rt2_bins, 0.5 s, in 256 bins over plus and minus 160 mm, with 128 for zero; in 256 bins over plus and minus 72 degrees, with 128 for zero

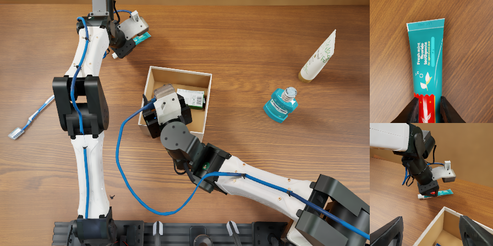R 322 108 236, 89 41 -21, 42 -91 2, 51. L 590 227 21, 37 -23 -90, -77 -62 -16, 20. Camera 31 37 927, 30 0 -95, 1 -100 0

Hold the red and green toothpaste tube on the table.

0 128 128 128 128 128 128 122 128 128 129 128 128 128 164
